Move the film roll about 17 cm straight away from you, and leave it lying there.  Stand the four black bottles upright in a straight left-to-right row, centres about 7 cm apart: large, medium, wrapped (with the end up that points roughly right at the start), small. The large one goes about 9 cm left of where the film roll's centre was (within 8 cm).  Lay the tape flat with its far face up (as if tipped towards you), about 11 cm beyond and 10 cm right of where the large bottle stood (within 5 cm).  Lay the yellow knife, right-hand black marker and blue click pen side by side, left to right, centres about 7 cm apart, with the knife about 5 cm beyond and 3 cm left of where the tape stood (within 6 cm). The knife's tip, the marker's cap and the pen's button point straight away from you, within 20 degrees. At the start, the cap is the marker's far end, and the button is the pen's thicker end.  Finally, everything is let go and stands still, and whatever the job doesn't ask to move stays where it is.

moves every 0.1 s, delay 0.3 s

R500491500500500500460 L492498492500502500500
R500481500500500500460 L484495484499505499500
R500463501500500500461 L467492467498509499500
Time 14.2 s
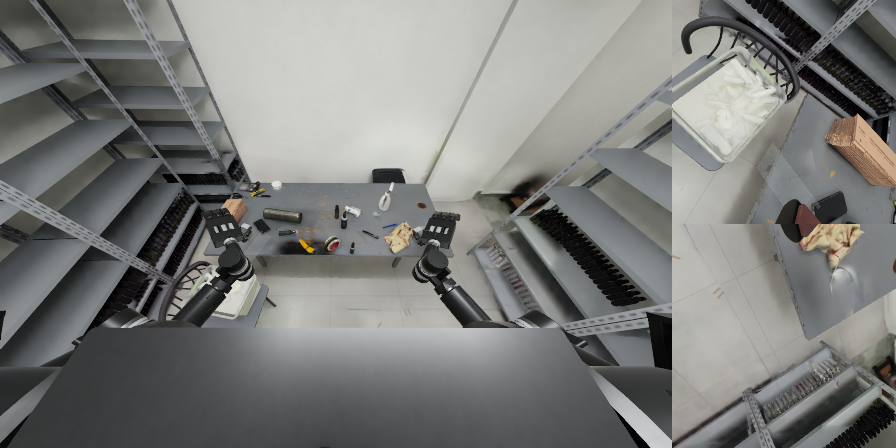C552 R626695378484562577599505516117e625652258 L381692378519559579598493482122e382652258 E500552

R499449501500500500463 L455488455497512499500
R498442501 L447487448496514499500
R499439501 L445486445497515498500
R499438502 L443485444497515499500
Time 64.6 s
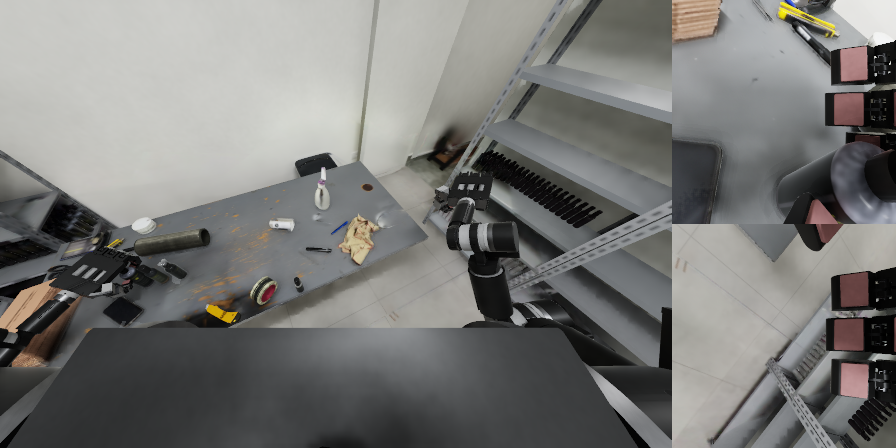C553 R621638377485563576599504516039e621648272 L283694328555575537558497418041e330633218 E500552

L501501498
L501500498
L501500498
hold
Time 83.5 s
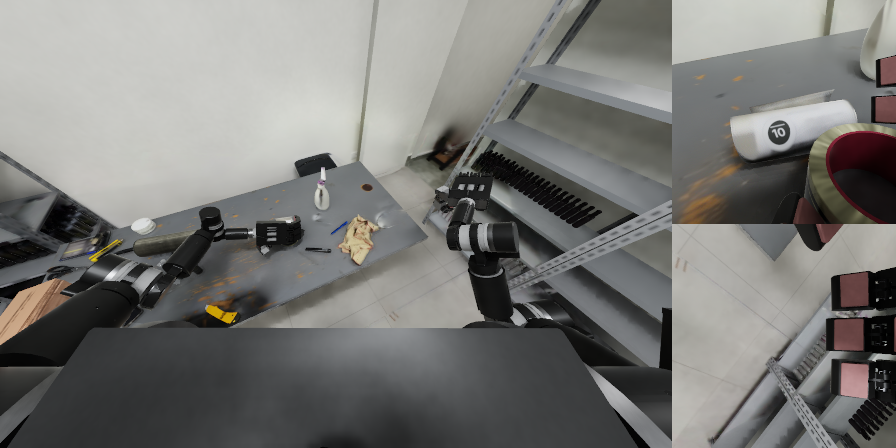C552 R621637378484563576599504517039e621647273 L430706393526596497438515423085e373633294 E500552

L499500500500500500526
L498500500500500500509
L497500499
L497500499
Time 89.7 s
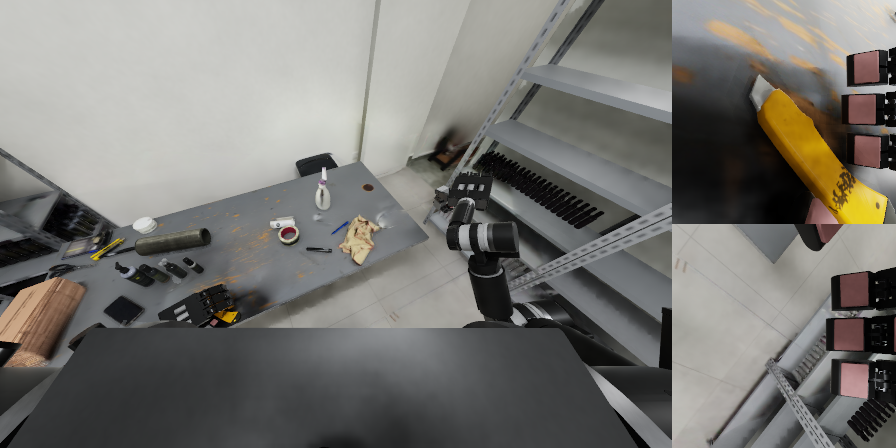C553 R621638377485563576599504516039e621648272 L383714296581555478473501404056e336638213 E500552

L502500502
hold
hold
hold
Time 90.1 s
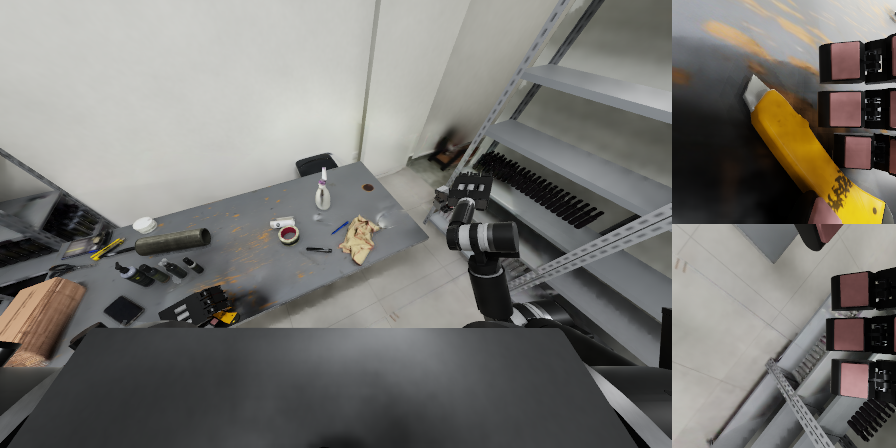C553 R621638377485563576599504516039e621648272 L384714296581555478473501404027e336638213 E500552

hold
L504494504499503502500
L508488509498506504500
L517478518496512507500
L525471525494518509500
L530477533495522512500
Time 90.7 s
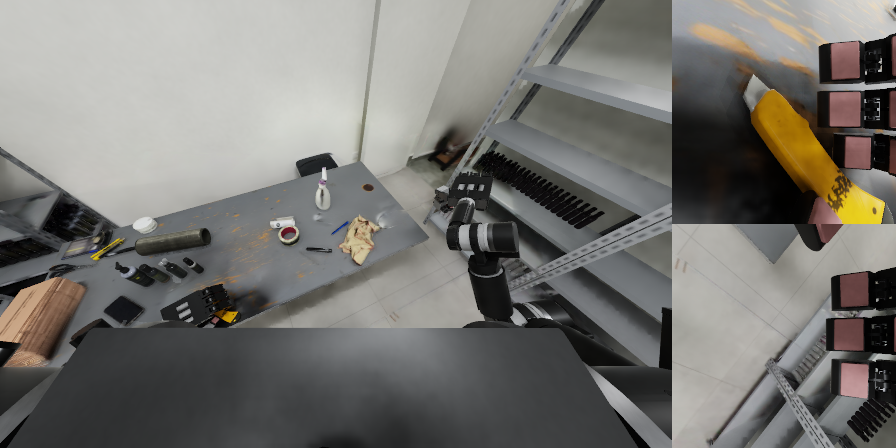C553 R621638377485563576599504516039e621648272 L386712298578556474469498405027e334637216 E500552

L532485538494524513500
L535493542494525514500
L538498544494526514500
L538502543493526513500
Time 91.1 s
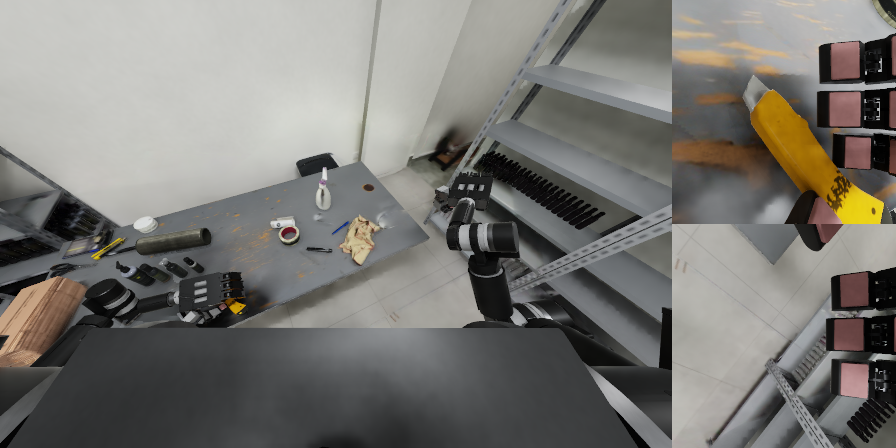C553 R621638377485563576599504516039e621648272 L399703309555562444443480420027e332637235 E500552

L537504542493526513500
L531508533495521511500
L523512525496515508500
L513511513497507504500
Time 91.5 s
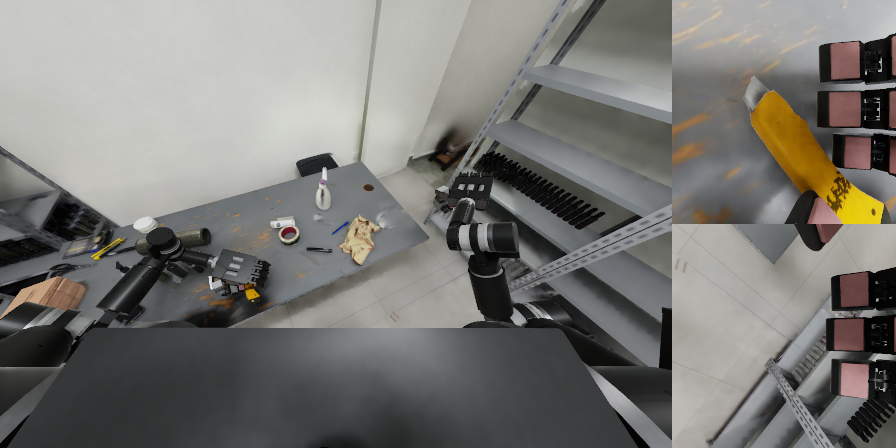C553 R621638377485563576599504516039e621648271 L414705325515561423424458451027e347638272 E500552

L507506507
L501504502
hold
hold
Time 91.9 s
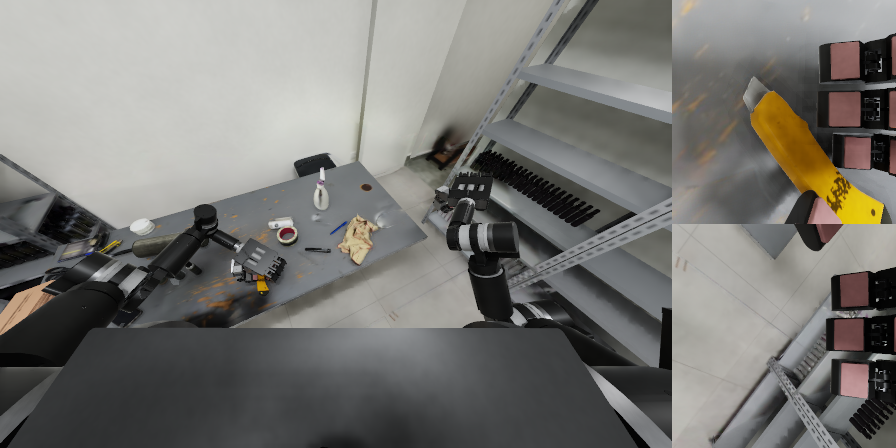C552 R621637378484563576599504517039e621647273 L420708332502559419422451462027e363632292 E500552

hold
L499500499500500500526
L499499499500500500526
L498499499500500500508
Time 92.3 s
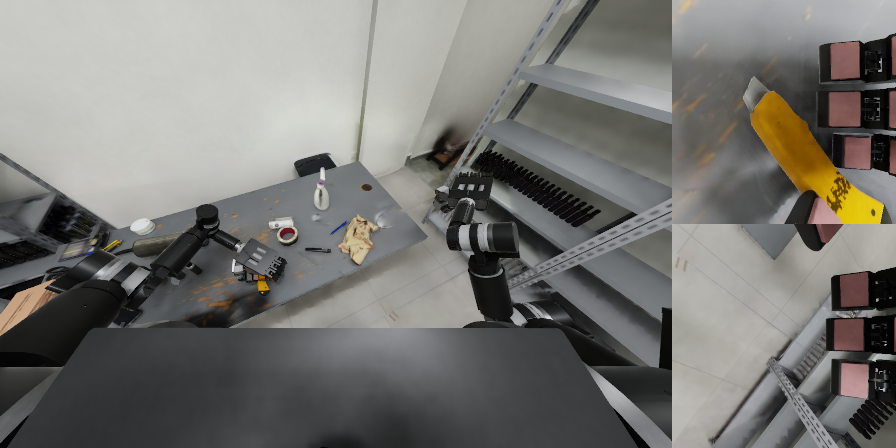C552 R621637378484563576599504517039e621647273 L420709332501559419422451462027e364632293 E500552

L497499499
L498499499
L498499499
hold
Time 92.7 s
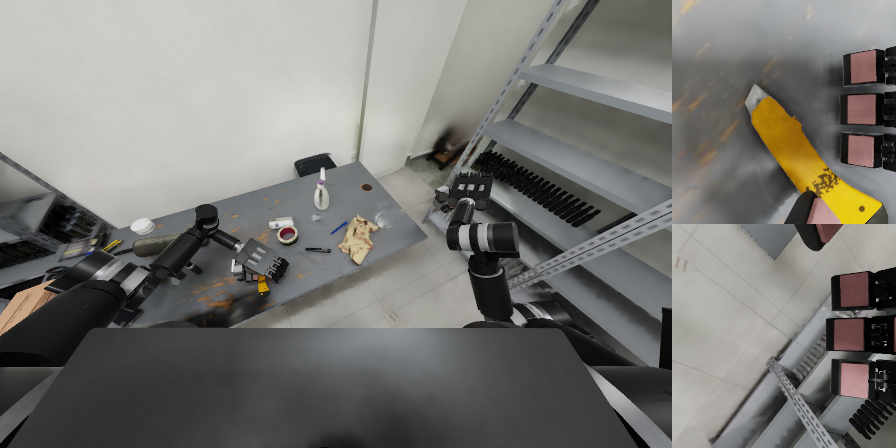C552 R621637378484563576599504517039e621647273 L419708332501559419422451463052e364632293 E500552

hold
hold
hold
R503507495501499500500 L503490504501499499500
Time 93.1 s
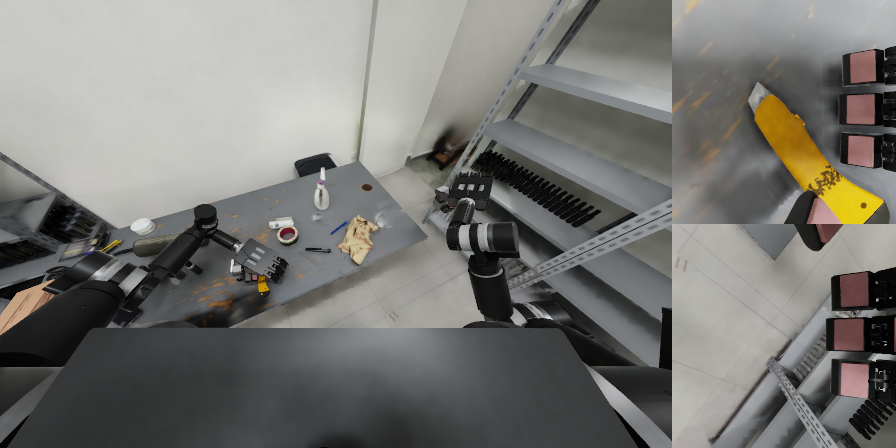C552 R621637378484563576599504517039e622647272 L419708332501559419422451463052e363632292 E500552

R506514490502497500500 L507481508502497498500
R513529479502495500500 L512465516504493496500
R518540471503494500500 L517451522506491494500
R522547465503493499500 L519445525507491493500
R523549463502492498500 L520442527506490493500
R524550462502493498500 L520440527507490494500
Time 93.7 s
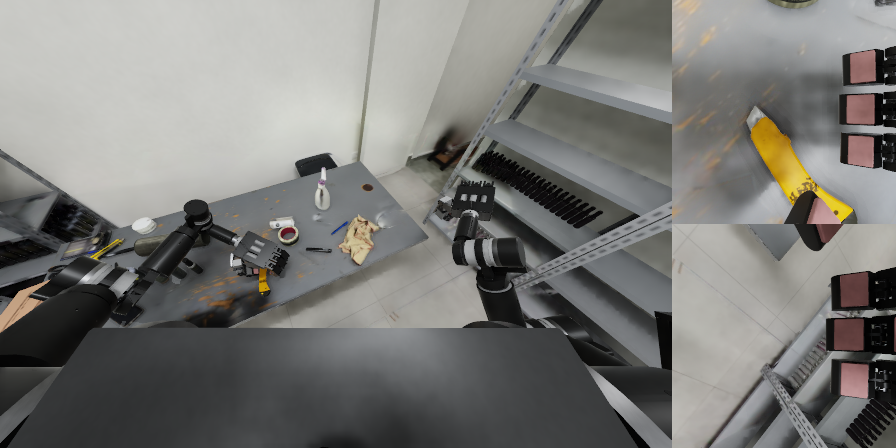C553 R624646371480559578597505522039e630651258 L424697337510562422422456455052e358633290 E500552

R524550462503493499500 L520440527507490494500
R524551462503492498500 L519443526507490493500
R524550462502492497500 L519446525507490494500
R523548464502493498500 L514461518504493496500e495493506
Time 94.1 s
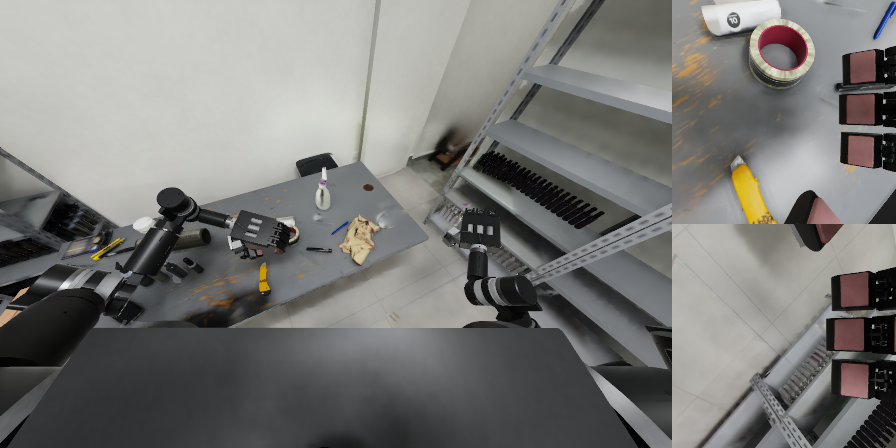C553 R634668355469553579594503534040e649648229 L434669350530567432428469438052e353631289 E500552

R522545466502493498500 L509474512503496497500e496493506
R516533475501495498500 L503488506
R510522483501497498500 L500497501
R505510492
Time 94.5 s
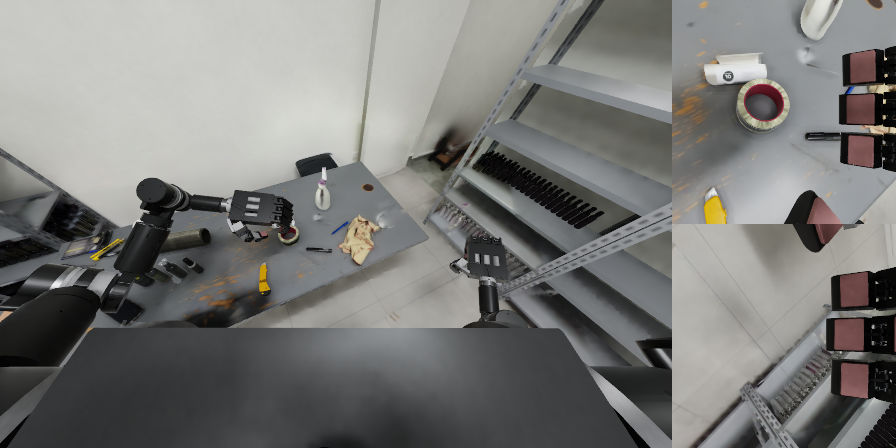C553 R644688340461549578589500545040e658642212 L440651358542569441433479429052e352629291 E500552

R501503498
hold
hold
B499503505
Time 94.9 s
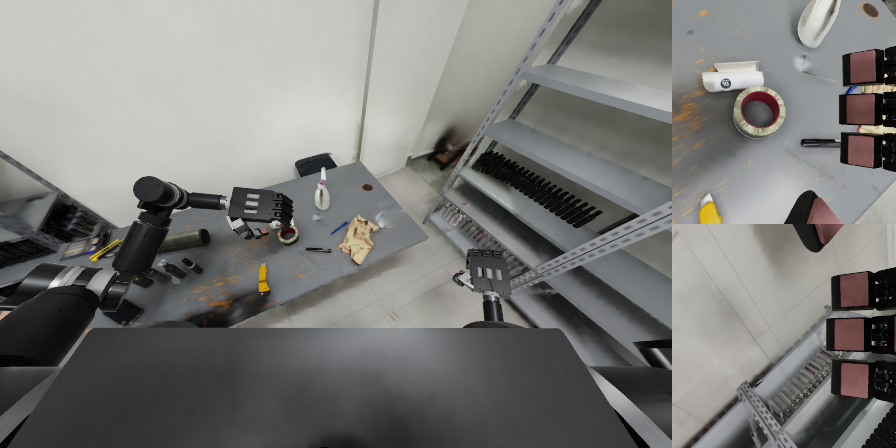C552 R646693337459549577588498548040e662638211 L440650359542569441434480428052e351628290 E500552

B499506511
B498509516
B497511519
B497513522
B497514524
B498515525
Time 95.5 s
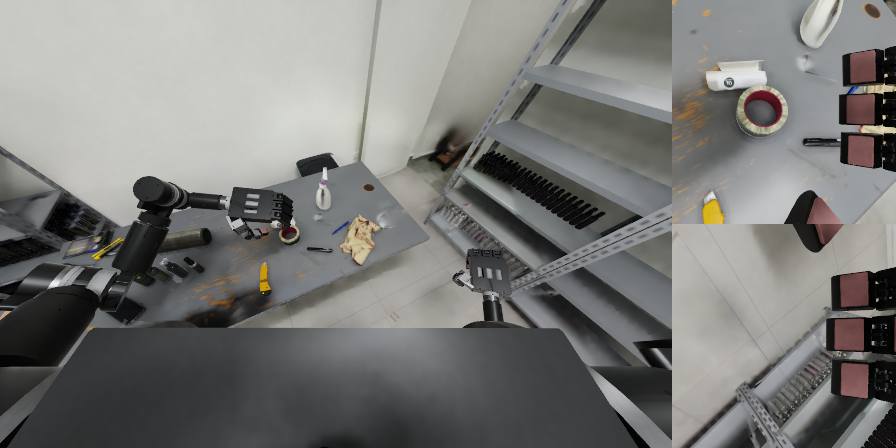C553 R645694336459549577588498548040e661639210 L439650358542569441434480428052e351628290 E500552

B498515525
B498515525
B498515525
B497515525
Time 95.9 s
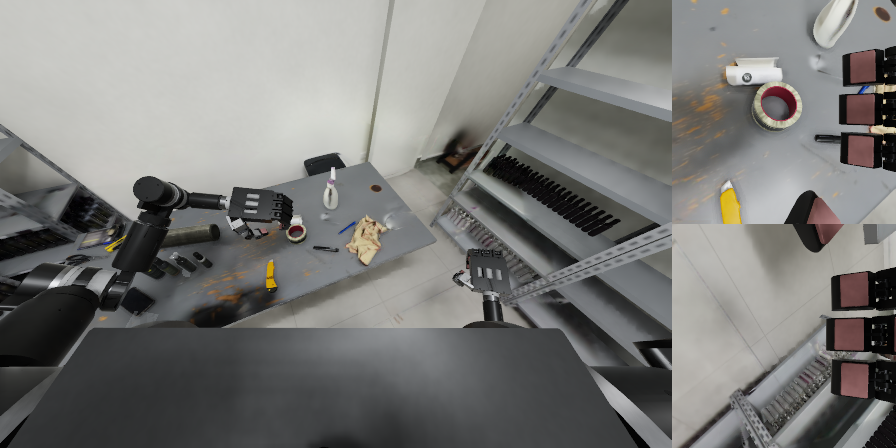C552 R646691339459549577588498548040e662637213 L440648360542569442434480428052e352626292 E500552

B497515525
B497515526
B498514526
B498514525
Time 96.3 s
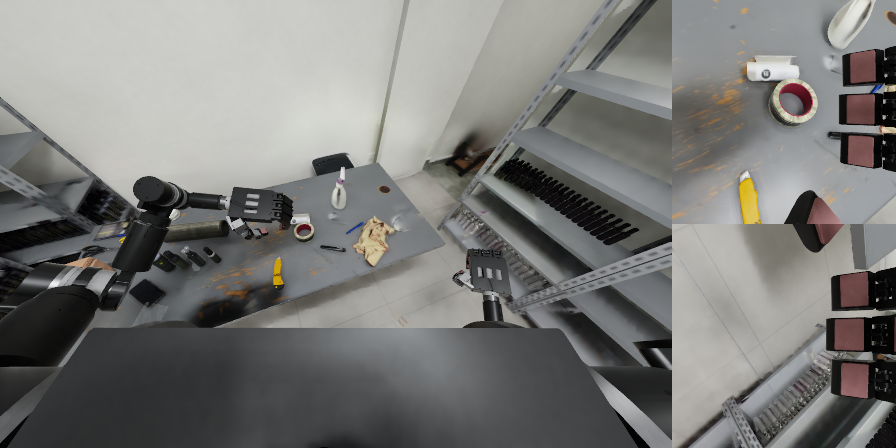C552 R645691339459549576587498549040e662637213 L439648359543569442434480427052e351626290 E500552

B498514525
B498515525
B498515526
B498515526
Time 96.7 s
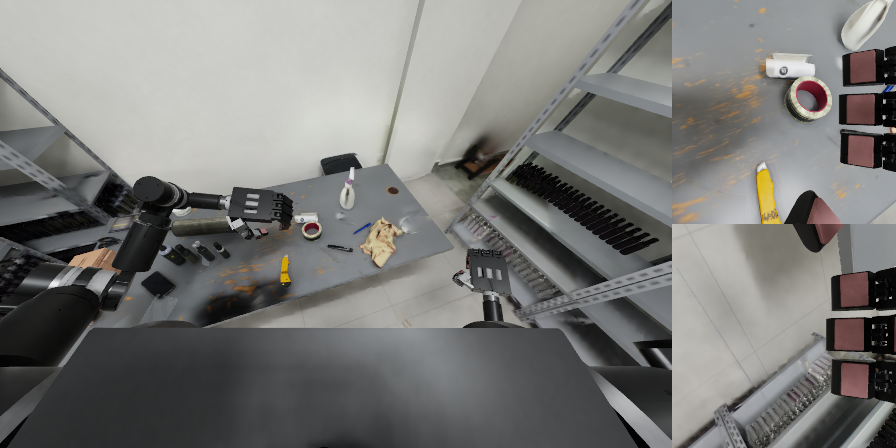C553 R645694337459549577588498548040e661640211 L439651358542569441434480428052e350629290 E500552

B498515526
B498515526
B497515525
B497515525
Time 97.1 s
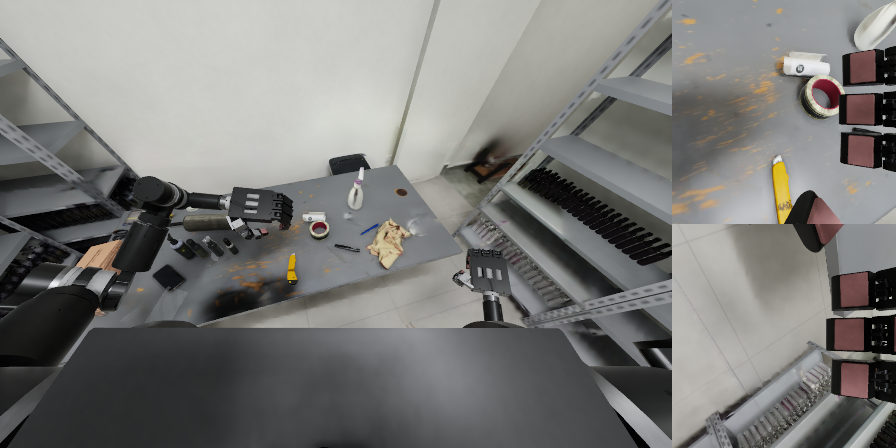C552 R644693338459549577588498548040e661638212 L438649358543569442434480428052e350627290 E500552

B497515525
B498514525
B498514525
B498514526
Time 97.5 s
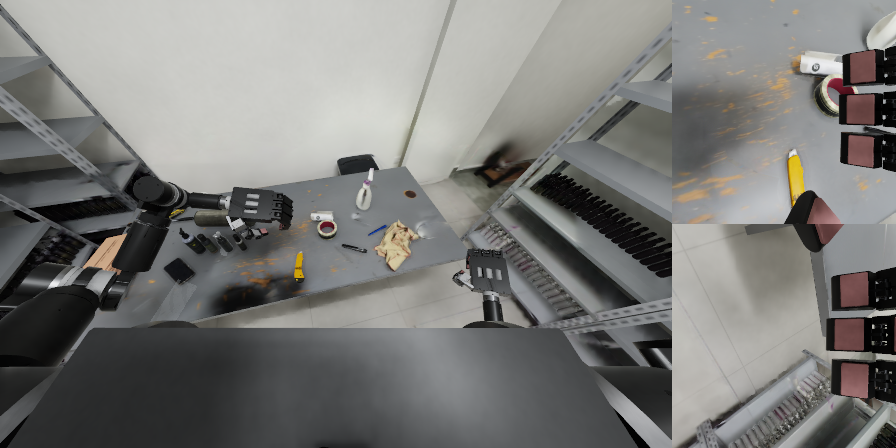C552 R644693336459549577588498548040e660639210 L438650358542569441434480428052e350628290 E500552

B498515526
B498515526
B498515526
B498515525
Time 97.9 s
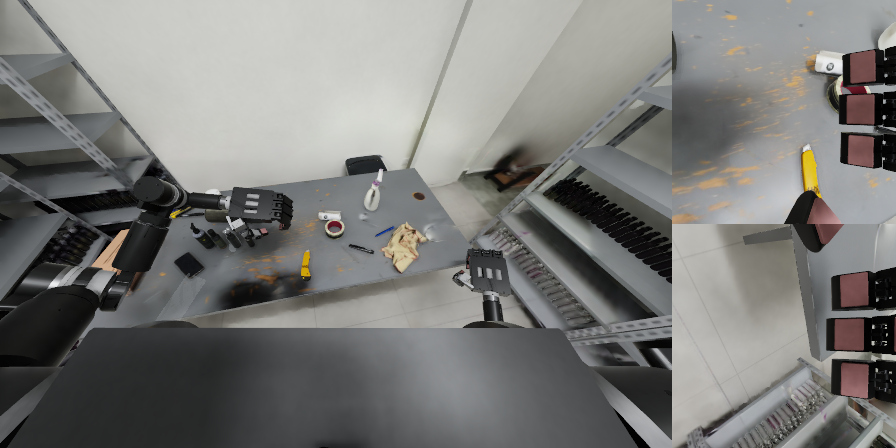C552 R647691341458549576587498549040e665637216 L441648360543569442435480427052e353626290 E500552

B497515525
B497515525
B497514525
B497514525
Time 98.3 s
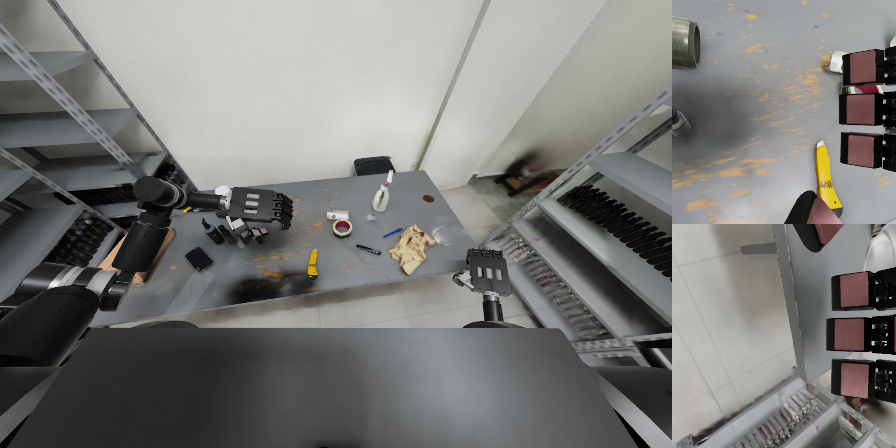C552 R648689344458549576587498550040e666635218 L441646361543569442435480427052e354624291 E500552

B497514525
B497514526
B496515526
B496515525
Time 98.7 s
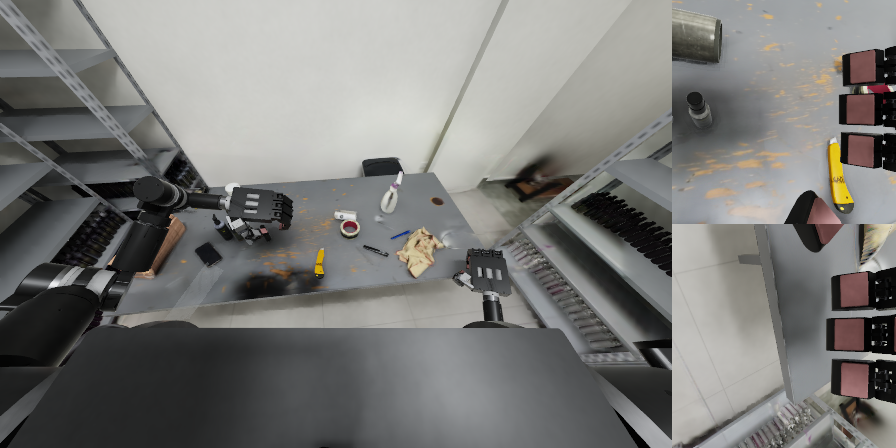C552 R648693336459549577588498548040e664638210 L442650358542569442434480428052e354628289 E500552

B496515526
B496515526
B496514525
B496514525
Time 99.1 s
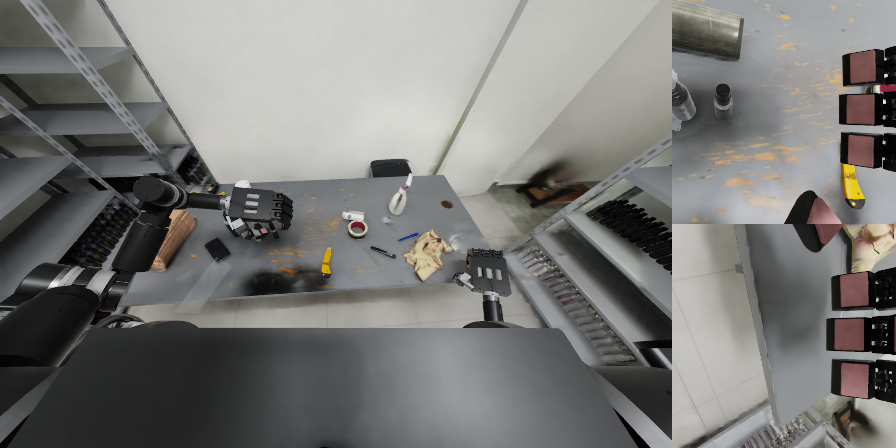C552 R645693336459549577588498548040e661638210 L439649357542569442434480428052e350628289 E500552

B496514525
B496514525
B495515525
B495515526
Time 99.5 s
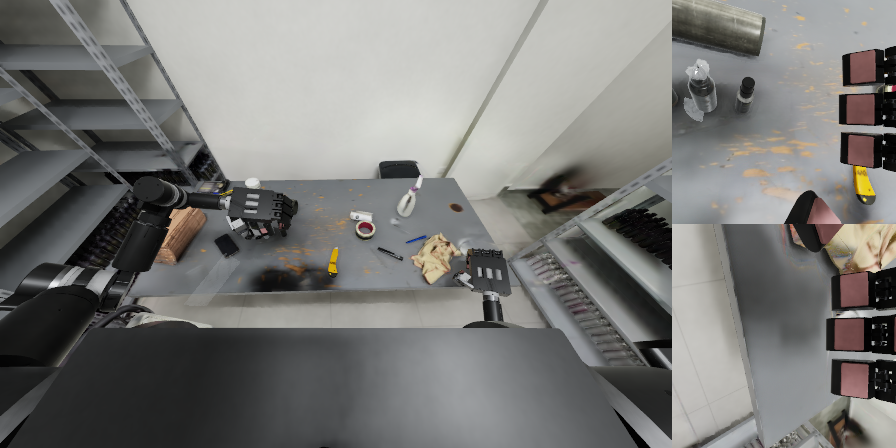C553 R645694334459549577588498548040e661640208 L439651355542569442434480428052e350629287 E500552

B496515526
B496515526
B496514526
B496514525
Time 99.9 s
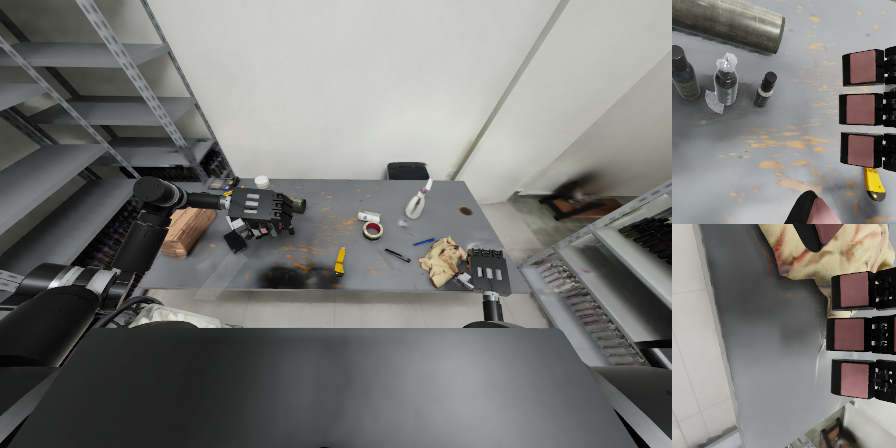C552 R642690335459549577588498548040e658636209 L436647357542569441434480428052e347625289 E500552

B496514525
B496514525
B496515525
B496515526
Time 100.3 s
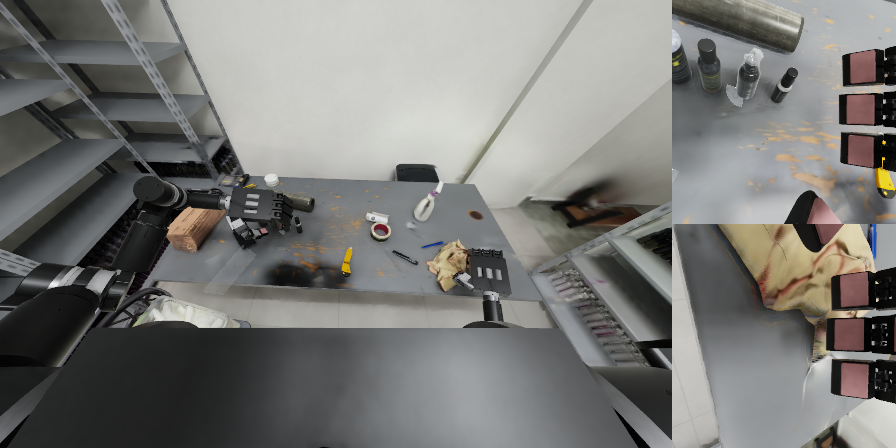C551 R646689341458549576587498549040e663635215 L440646360543569442435480427052e352624291 E500552

B496515525
B496515526
B496514526
B496514525
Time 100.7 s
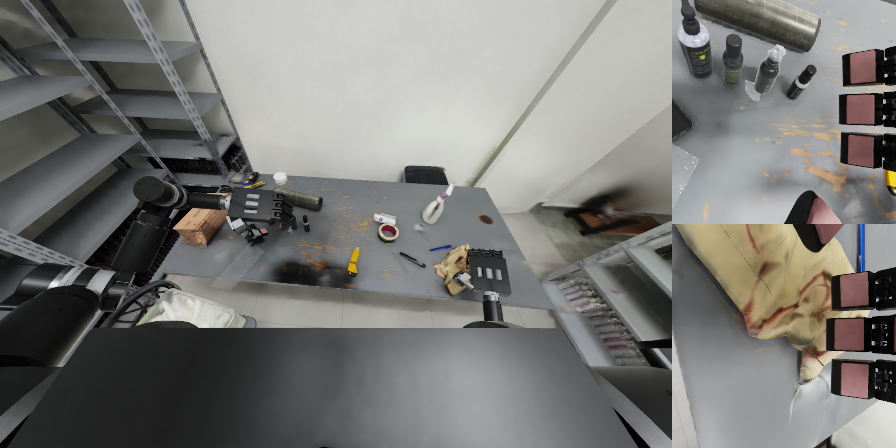C552 R643692337459549577588498548040e660637211 L437648358542569442434480428052e349627290 E500552

B496514525
B496515525
B496515525
B496515526
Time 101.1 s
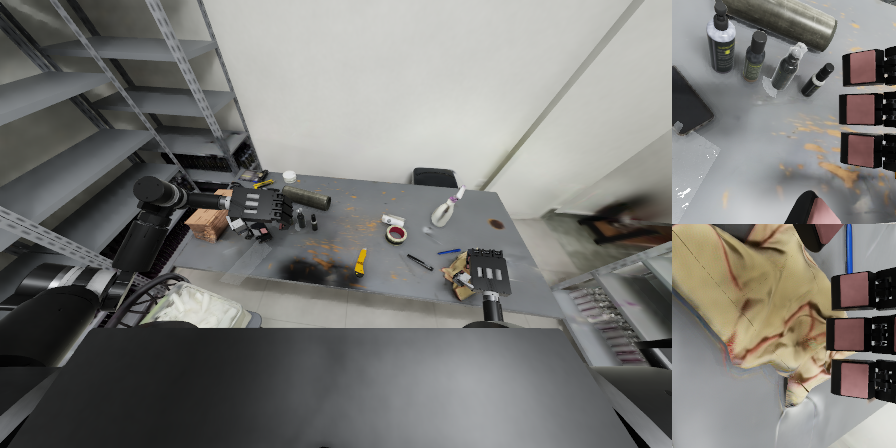C553 R644693341458549576587498549040e662638215 L438649358543569442435480427052e350627288 E500552

B497515526
B497515526
B497515526
B496515525
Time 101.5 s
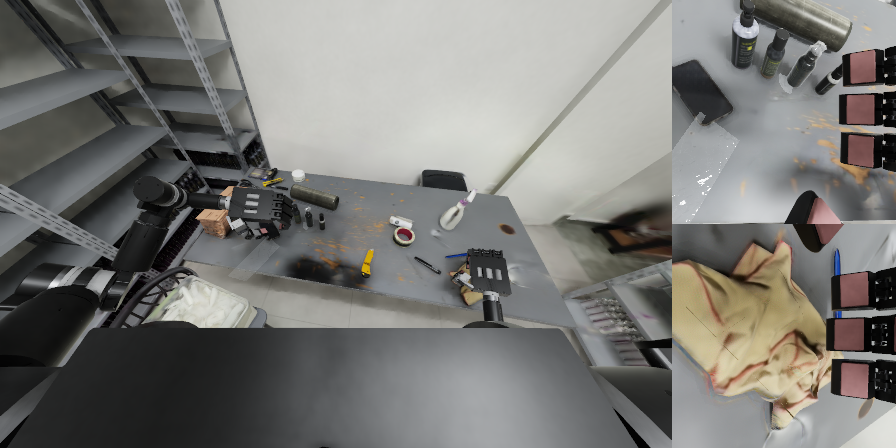C552 R643693342458549576587498549040e661639217 L437650360543569442435480427052e349628291 E500552

B496514525
B496514525
B496514525
B497515525
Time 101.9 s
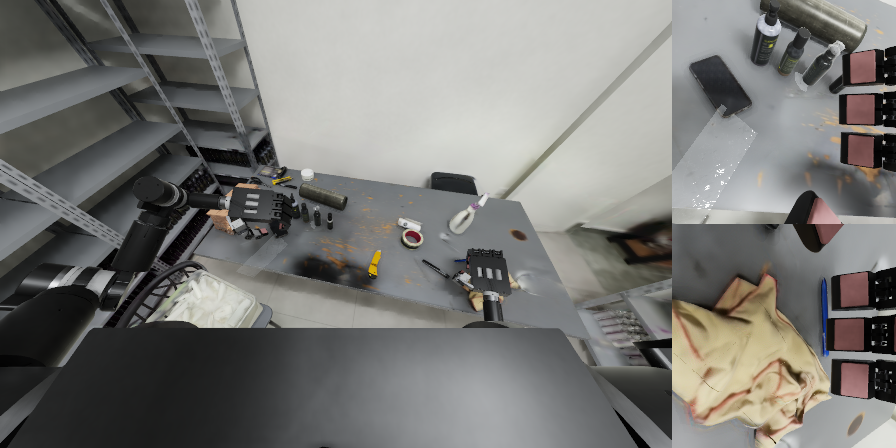C553 R647692337459549577587498548040e664638211 L441649357543569442434480427052e353627288 E500552

B497515526
B497515526
B497515526
B496515526
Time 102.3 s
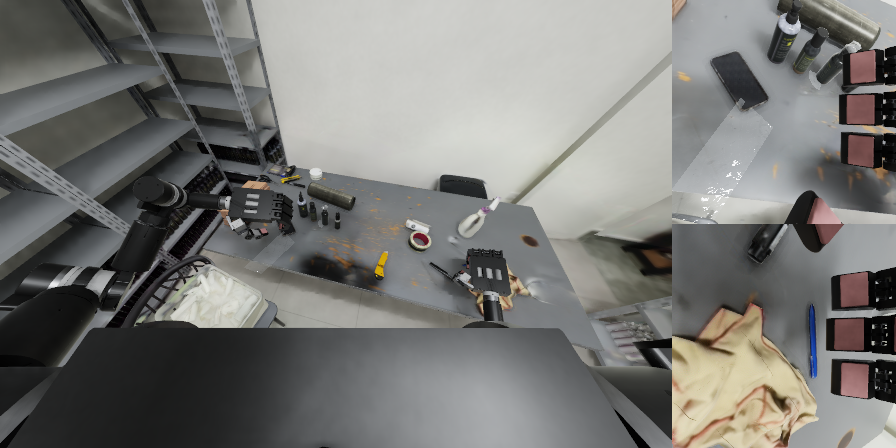C552 R646692342459549576587498549040e663638217 L440649362543569442434480427052e352627293 E500552

B496515525
B496515525
B497515525
B497514525
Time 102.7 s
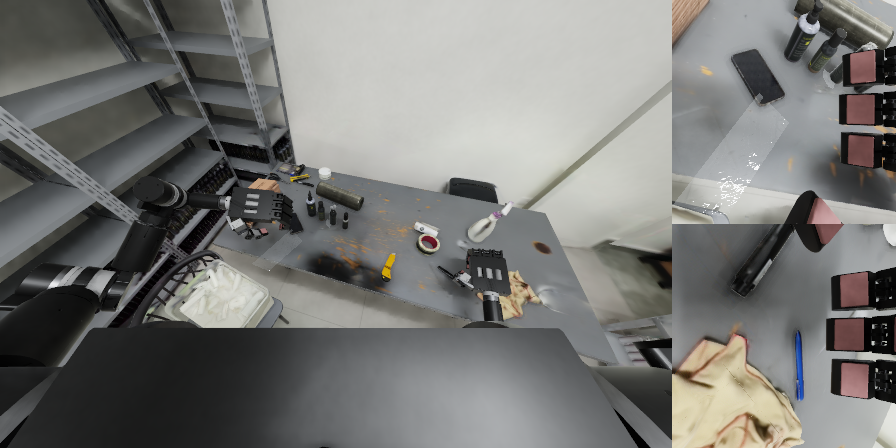C553 R645693336459549577588498548040e661638210 L439649357542569442434480428052e351628289 E500552

B497514525
B497514526
B497512520
B498509514
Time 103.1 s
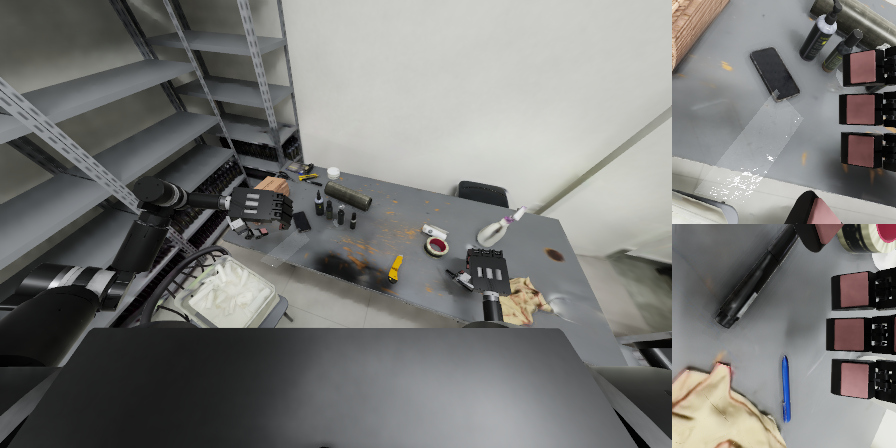C552 R648691341459549577588498548040e664637215 L442648362542569442434480428052e354626294 E500552

B499506509
B499504506
hold
hold
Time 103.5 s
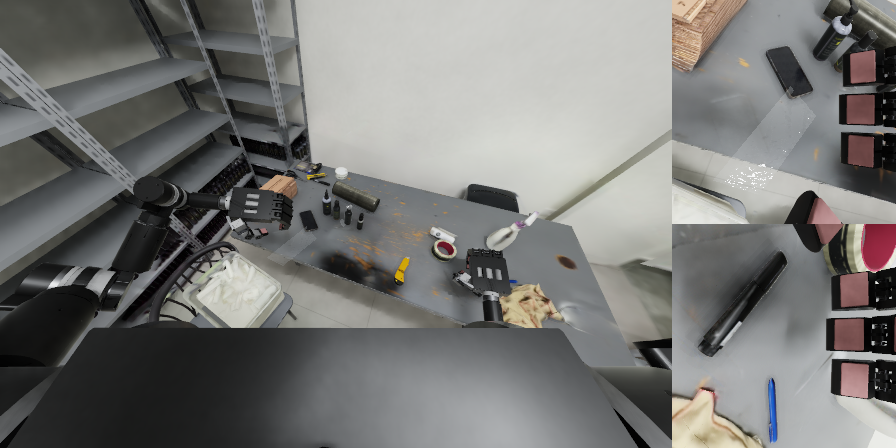C553 R646693337459549577588498548040e663639211 L440650357543569442434480428052e352628289 E500552

hold
hold
hold
R503507499
